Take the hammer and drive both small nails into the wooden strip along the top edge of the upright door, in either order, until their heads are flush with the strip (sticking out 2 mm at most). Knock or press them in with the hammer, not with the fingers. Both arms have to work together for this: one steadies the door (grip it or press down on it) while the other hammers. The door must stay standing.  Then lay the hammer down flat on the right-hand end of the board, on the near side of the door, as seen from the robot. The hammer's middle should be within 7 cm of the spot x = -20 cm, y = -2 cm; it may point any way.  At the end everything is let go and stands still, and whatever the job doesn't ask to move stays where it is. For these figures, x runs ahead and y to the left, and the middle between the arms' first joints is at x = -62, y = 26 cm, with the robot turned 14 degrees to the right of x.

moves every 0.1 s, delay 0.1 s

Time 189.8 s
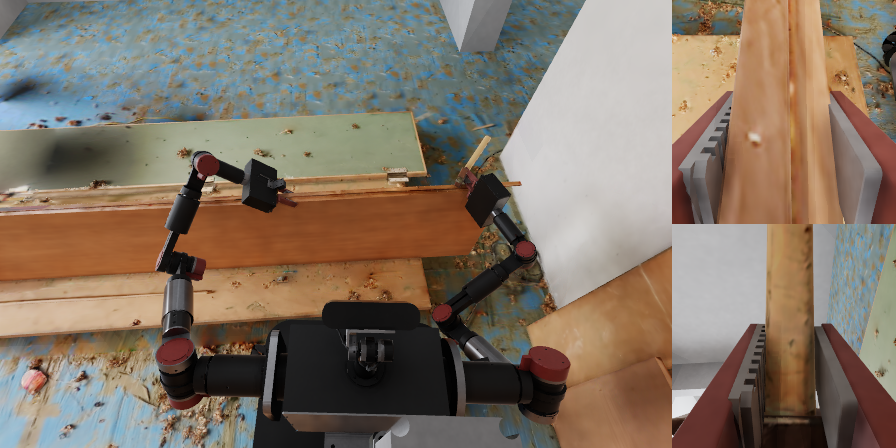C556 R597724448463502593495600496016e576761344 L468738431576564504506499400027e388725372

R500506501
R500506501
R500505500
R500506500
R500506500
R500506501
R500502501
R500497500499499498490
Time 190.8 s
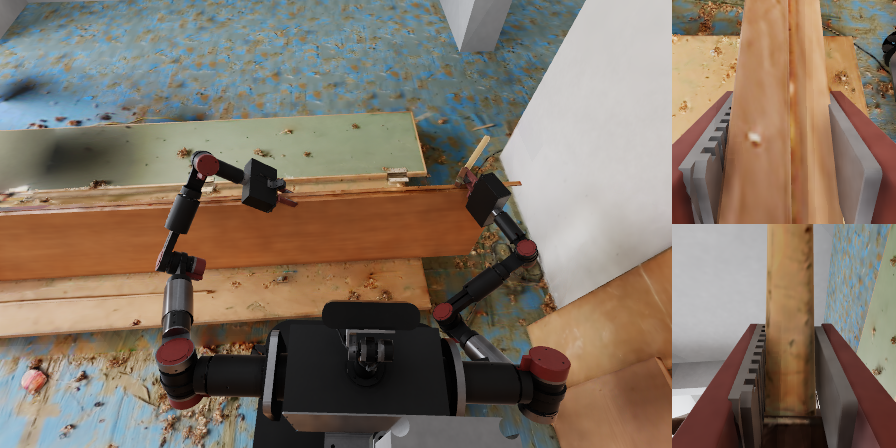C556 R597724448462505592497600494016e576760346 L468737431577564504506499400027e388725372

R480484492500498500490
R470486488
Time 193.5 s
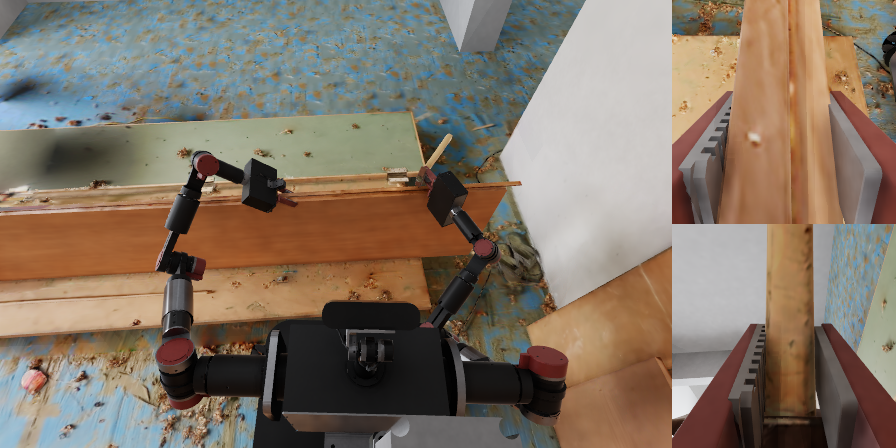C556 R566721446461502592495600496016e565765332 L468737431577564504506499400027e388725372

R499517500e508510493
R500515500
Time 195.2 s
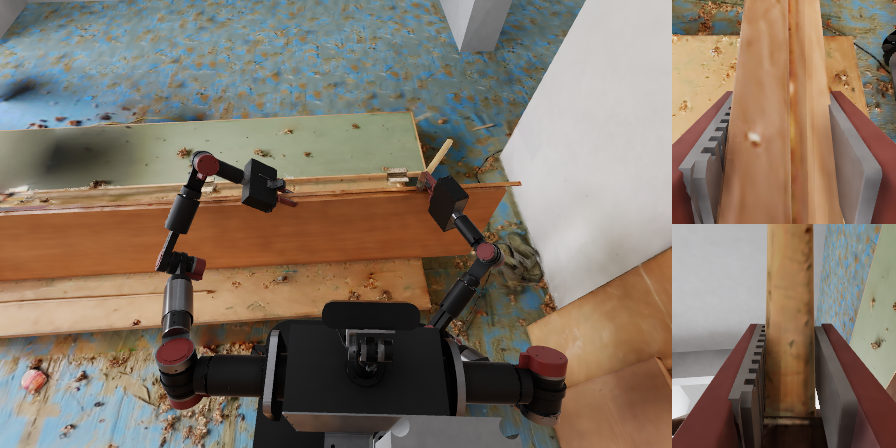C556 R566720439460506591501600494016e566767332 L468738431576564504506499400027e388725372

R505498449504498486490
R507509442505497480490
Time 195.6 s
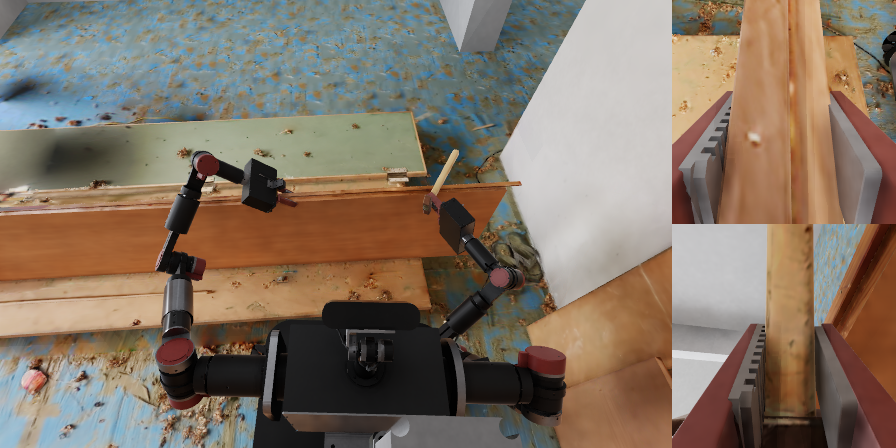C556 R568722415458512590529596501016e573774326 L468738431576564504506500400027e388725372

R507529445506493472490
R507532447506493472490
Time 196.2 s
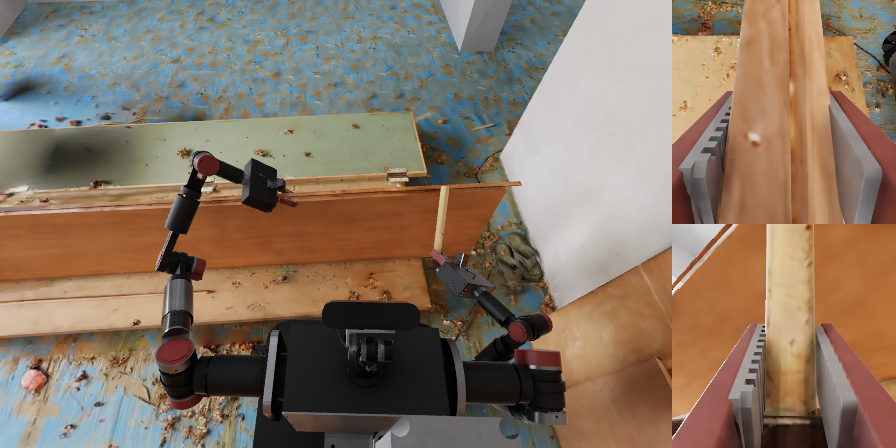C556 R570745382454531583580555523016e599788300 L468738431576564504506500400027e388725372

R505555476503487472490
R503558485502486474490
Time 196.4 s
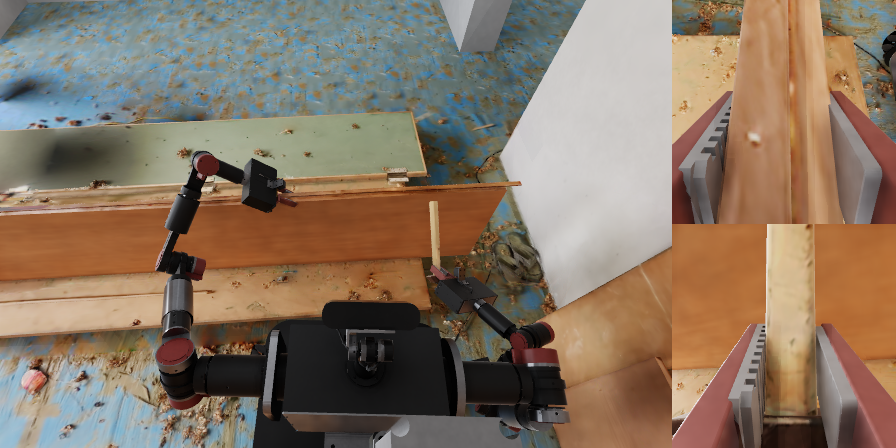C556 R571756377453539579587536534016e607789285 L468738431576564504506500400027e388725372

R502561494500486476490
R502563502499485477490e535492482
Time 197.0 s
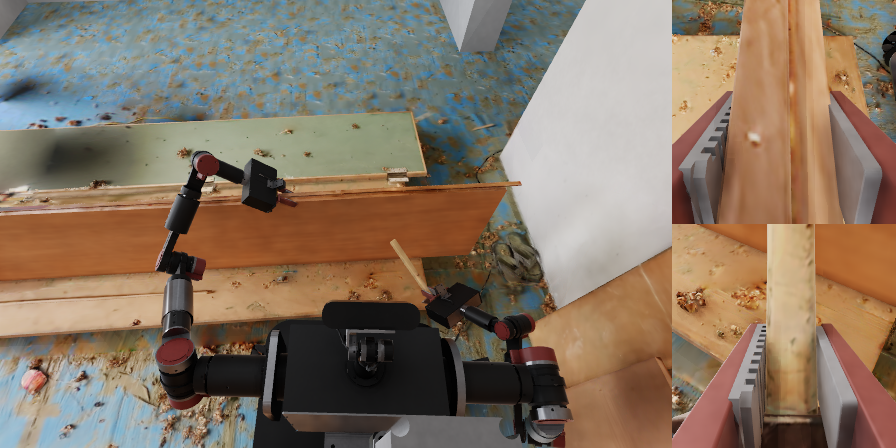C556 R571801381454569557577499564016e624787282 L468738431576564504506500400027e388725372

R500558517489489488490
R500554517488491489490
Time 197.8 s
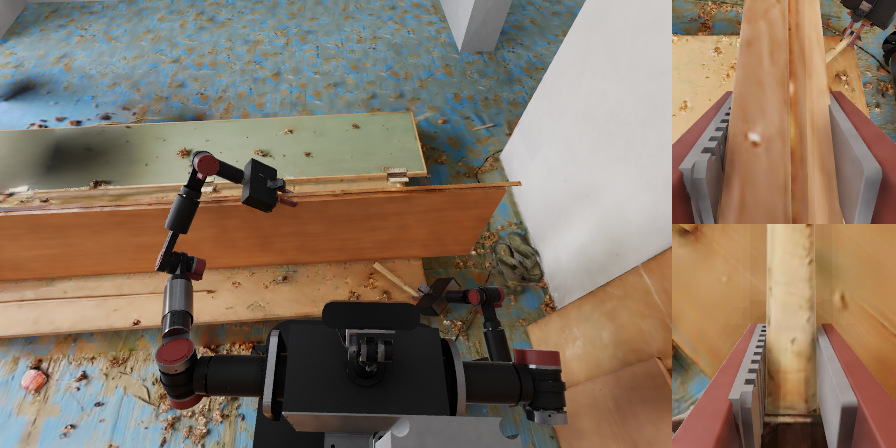C556 R572834391460584536567500574016e623788298 L468738431576564504506500400027e388725372

R500507502
R500504500
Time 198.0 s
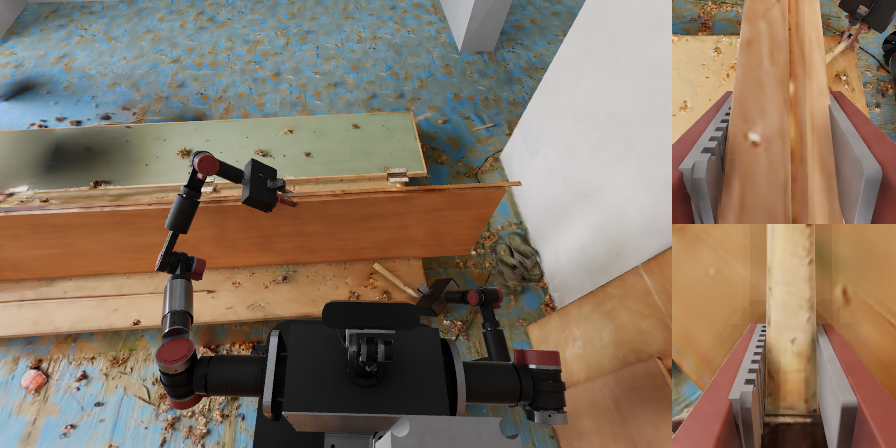C556 R572835391460584536567500574016e623788298 L468738431576564504506500400027e388725372

R500502500
hold
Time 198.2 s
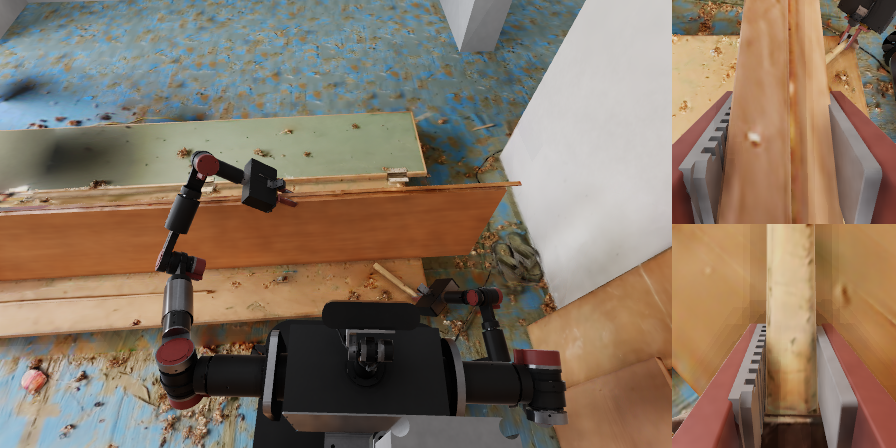C556 R572835391460584536567500574016e623788298 L468738431576564504506500400027e388725372

hold
hold
R500500500499500500524 L500500500500500500530
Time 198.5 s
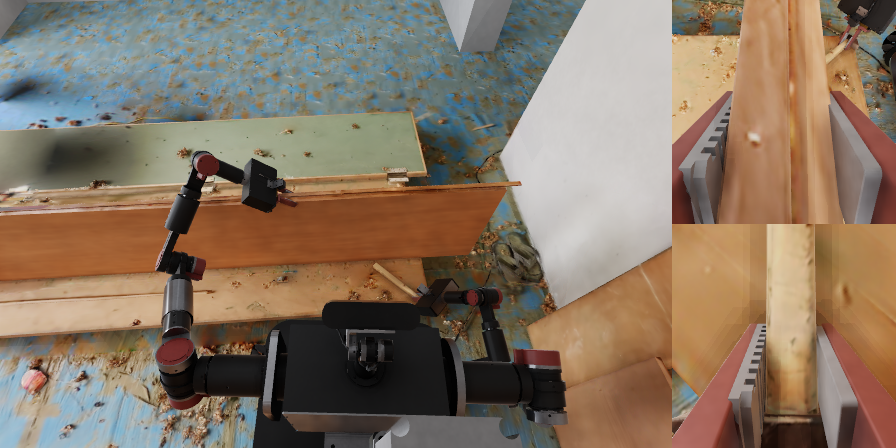C556 R572835391460584536567500574016e623788298 L468738431576564504506500400027e388725372

R500501500499500500524 L500500500500500500530
R500500500500500500517 L500500500501501500524
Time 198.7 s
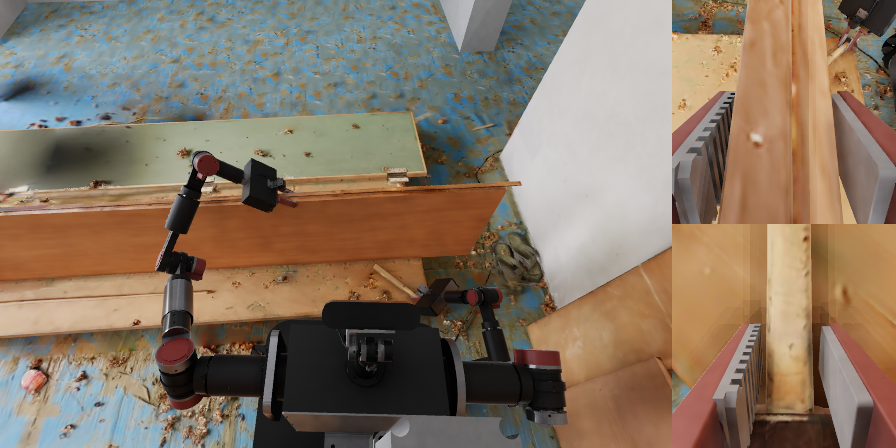C556 R572835392460584536567500574034e622788299 L468737431577564504507498400044e388725372

R500500499500500500505 L500500500501500500512
hold
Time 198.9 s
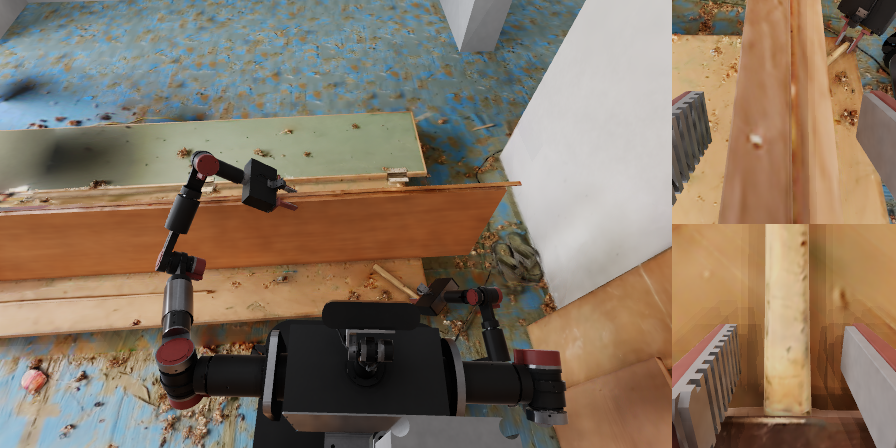C556 R572835391460584536567500574039e622788299 L468737431577564504506499400056e388725372

hold
hold
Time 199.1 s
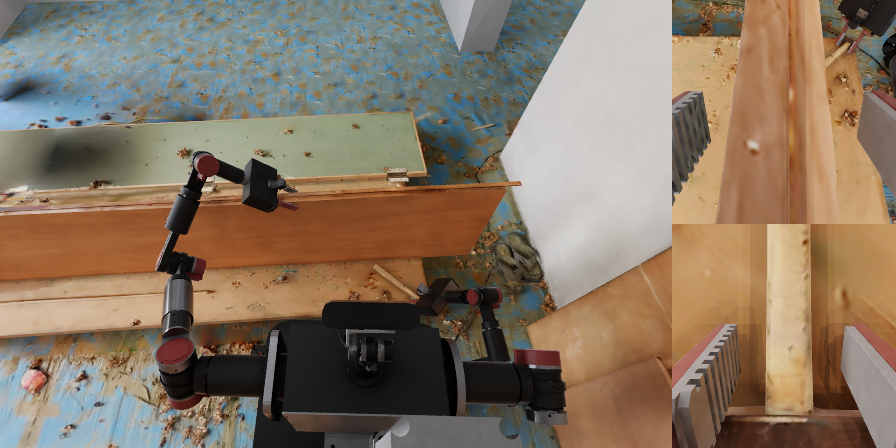C556 R572835391460584536567500574039e622788299 L468737431577564504506499400056e388725372

hold
R500495500 L499496500
R500490500 L497491500500500498500
R501478499 L494482499500500495500
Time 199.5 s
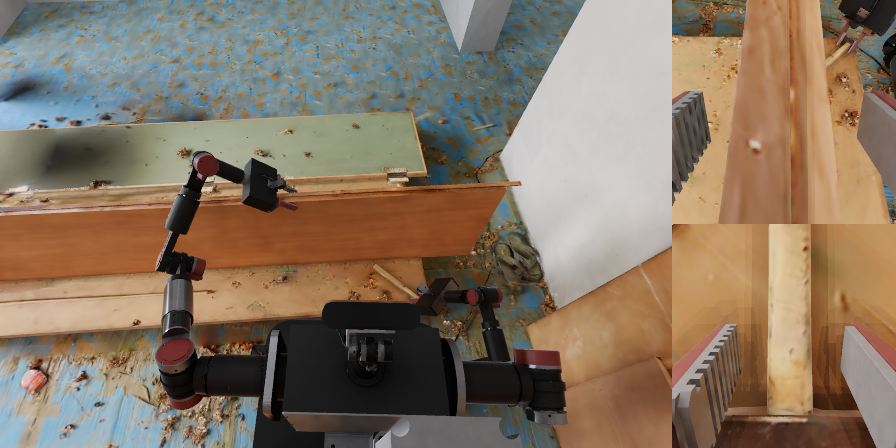C556 R572833392460584537567500574039e623788299 L467736431578563505507499400056e388725371

R502466499 L491476499501500494500
R503459498 L490474499501500494500e501499500
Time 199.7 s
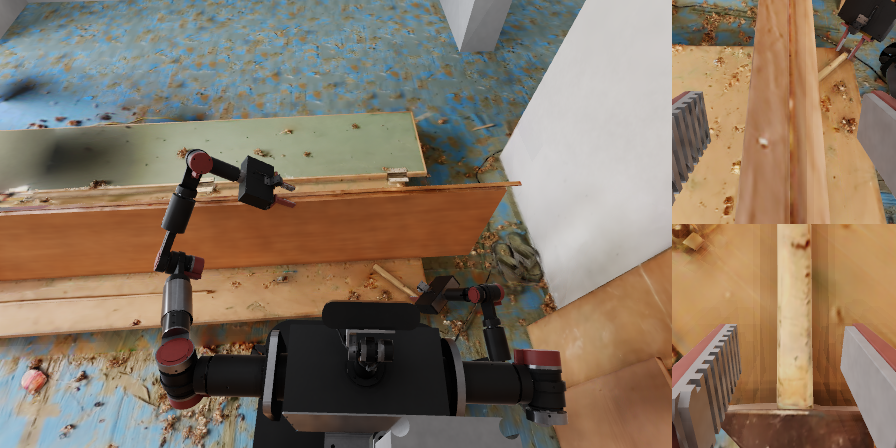C556 R572823391459584536567500574039e623787302 L465729431581558505507499400056e387724371

R504456498 L490474499501500494500e503499501
R503467499 L493481499501500495500
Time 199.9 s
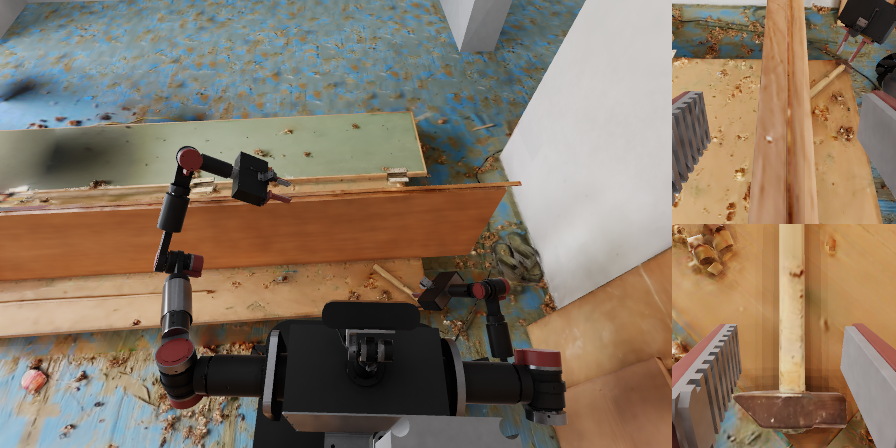C556 R572816390459584536567500574039e624786305 L463725431583556505507499400056e387724371

R502479499 L495488500500500497500
R501490499 L498495500
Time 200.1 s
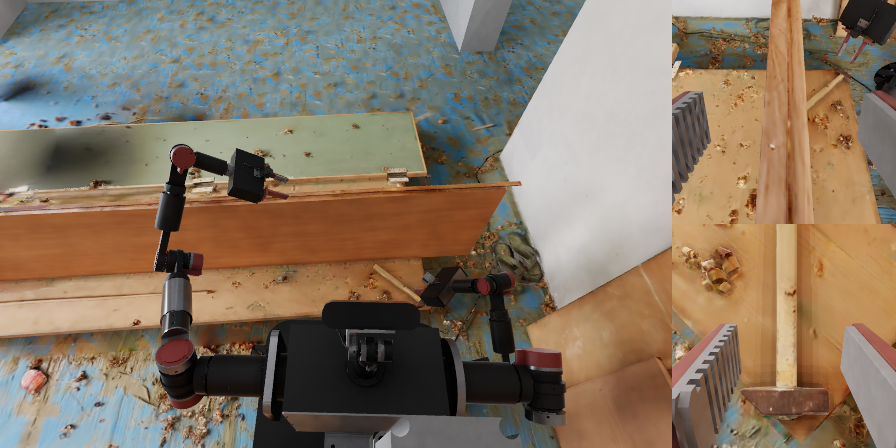C556 R573811390459584536567500574039e624786307 L462722431584553505507499400056e387723371

R500498500
hold
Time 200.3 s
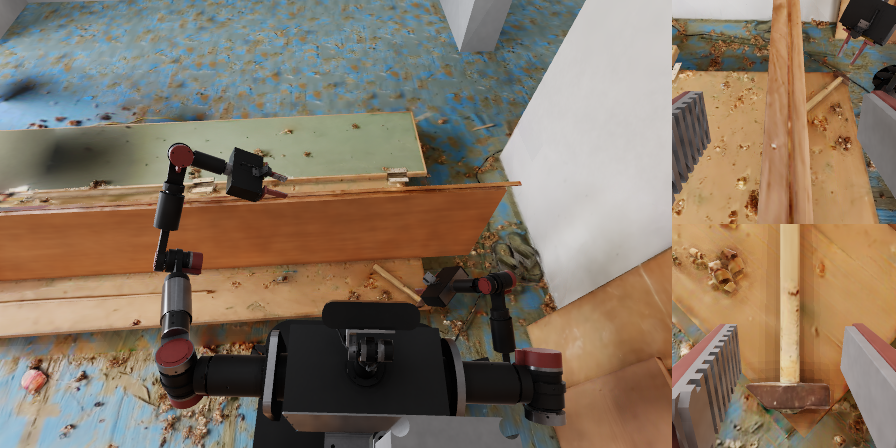C556 R573810390459584537567500575039e624786308 L462722431584553505507499400056e387723371

hold
hold
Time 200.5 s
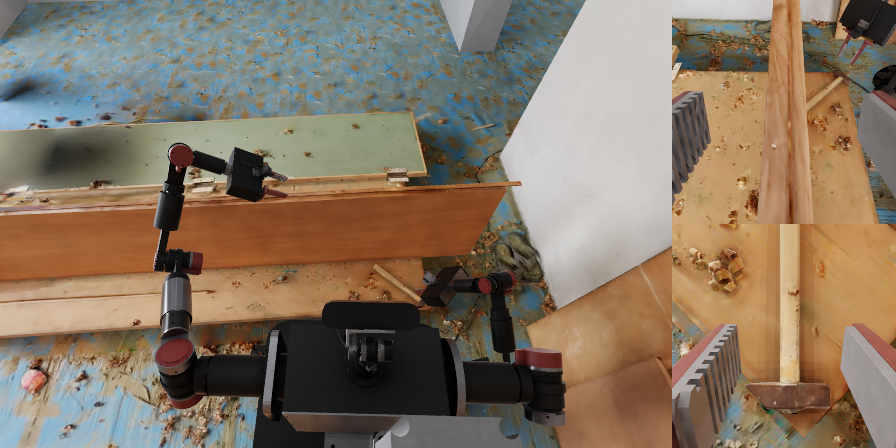C556 R573810390459584537567500575039e624786308 L462722431584553505507499400056e387723371

hold
hold
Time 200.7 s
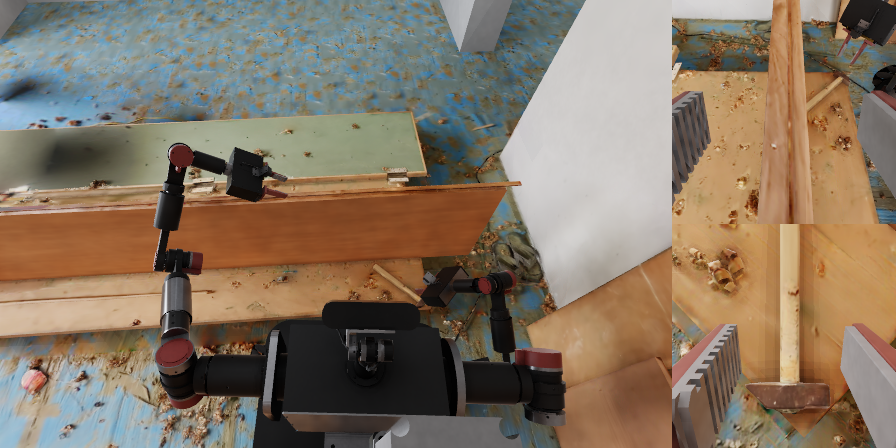C556 R573810390459584537567500575039e624786308 L462722431584553505507499400056e387723371

hold
hold
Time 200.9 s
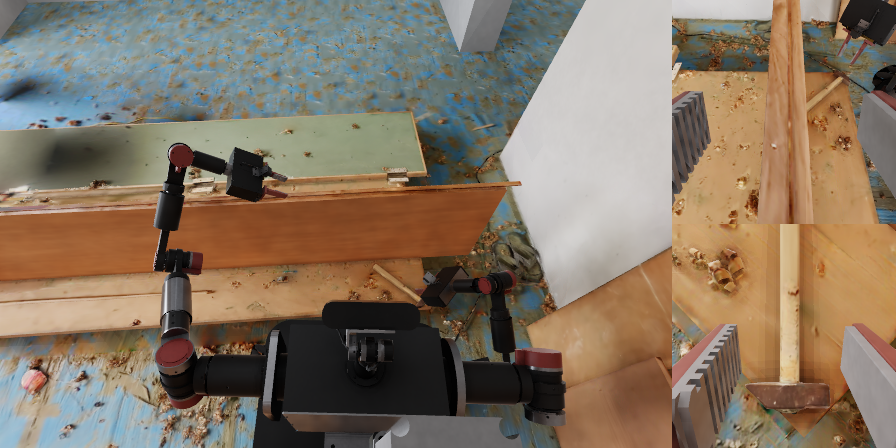C556 R573810390459584537567500575039e624786308 L462722431584553505507499400056e387723371

hold
hold
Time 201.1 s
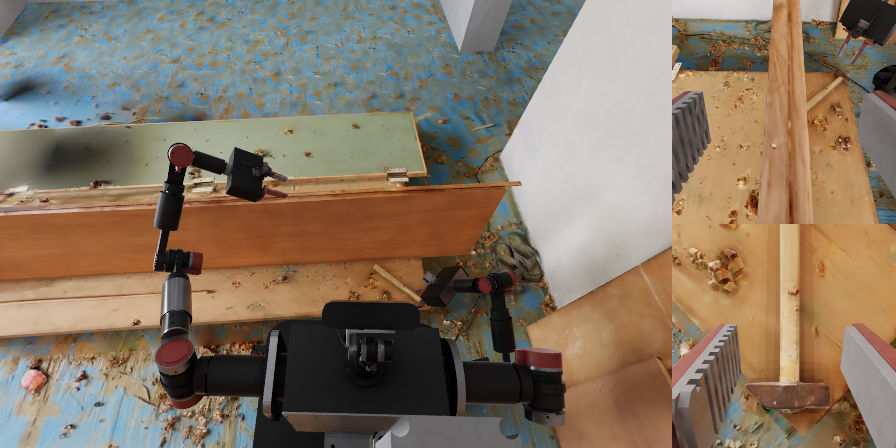C556 R573810390459584537567500575039e624786308 L462722431584553505507499400056e387723371

hold
hold
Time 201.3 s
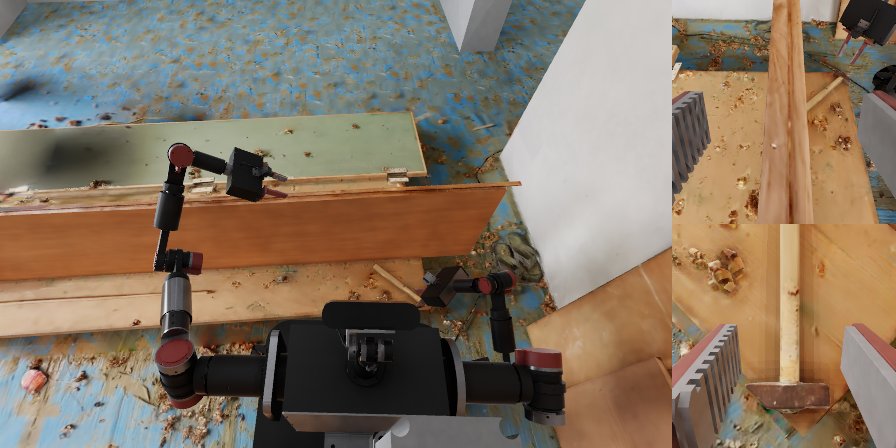C556 R573810390459584537567500575039e624786308 L462722431584553505507499400056e387723371

hold
hold
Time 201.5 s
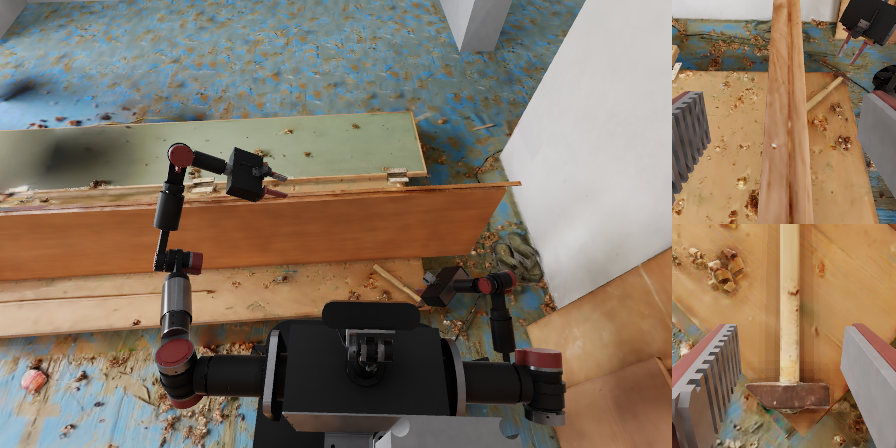C556 R573810390459584537567500575039e624786308 L462722431584553505507499400056e387723371

done
